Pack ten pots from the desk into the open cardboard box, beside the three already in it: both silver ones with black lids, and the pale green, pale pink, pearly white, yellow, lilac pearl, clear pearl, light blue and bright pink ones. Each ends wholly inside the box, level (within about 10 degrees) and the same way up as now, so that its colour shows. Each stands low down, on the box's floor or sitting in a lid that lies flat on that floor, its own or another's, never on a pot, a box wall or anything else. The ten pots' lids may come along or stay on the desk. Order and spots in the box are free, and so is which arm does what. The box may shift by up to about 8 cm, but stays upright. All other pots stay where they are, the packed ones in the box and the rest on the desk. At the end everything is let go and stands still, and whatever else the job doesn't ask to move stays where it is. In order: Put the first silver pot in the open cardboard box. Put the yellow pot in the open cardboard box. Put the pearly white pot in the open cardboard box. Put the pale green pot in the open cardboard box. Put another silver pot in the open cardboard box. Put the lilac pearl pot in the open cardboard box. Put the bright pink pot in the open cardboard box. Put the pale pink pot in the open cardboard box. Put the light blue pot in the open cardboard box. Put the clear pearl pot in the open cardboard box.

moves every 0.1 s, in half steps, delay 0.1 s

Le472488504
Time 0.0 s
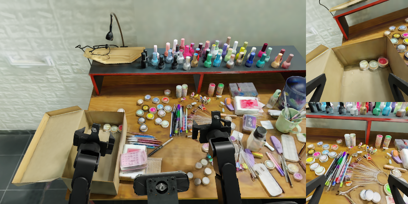C549 R549676379491532594600499510099e571705272 L440678369496534594596529493099e420701260

Le445476510
L506502500500504504500e425466512
L504498502e428464518
L508496505e434462523
L506498502e434458525
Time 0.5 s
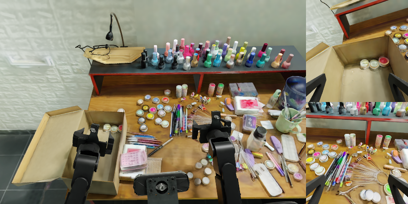C549 R549676379491532594600499510099e571705272 L439678369495535594596527495099e409695262

L506500500e429452528
Le425444530
Le429442534
Le431438538
L496504496e434434541
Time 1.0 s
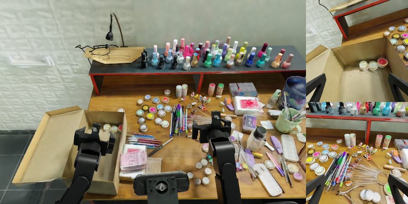C549 R549676379491532594600499510099e571705272 L440678370497534594596528493099e397686268

L496502496e436430543
L494502496e442430547
L494502498e448428550
L492504497e452426550
L492506497e457424555
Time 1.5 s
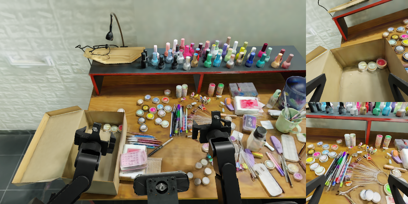C549 R549676379491532594600499510099e571705272 L441677370497534594596528493099e386674277

L490504495e461422555
L488506495e467422556
L488504497e473422558
L488504497e479422560
L488504497e483420561
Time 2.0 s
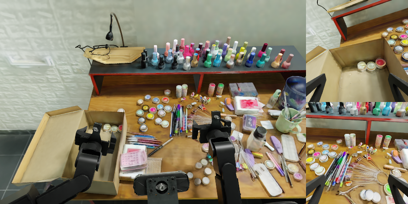C549 R549676379491532594600499510099e571705272 L442677370498534594596527492099e380661288

L486504497e489420561
L486504497e495420564
L486502497e501418566
L486502497e504414569
L486502499e510412571
